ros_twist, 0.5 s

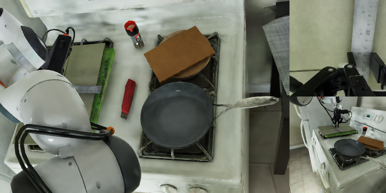R 688 261 88, 1 -1 -100, -97 22 -1, 26. Camera 109 -230 901, 50 22 -84, -5 -96 -28

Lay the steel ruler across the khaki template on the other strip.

twist: {linear: {x: -0.015, y: 0.020, z: 0.000}, angular: {x: -0.01, y: 0.00, z: 0.05}}
gripper: {position: 0.000}
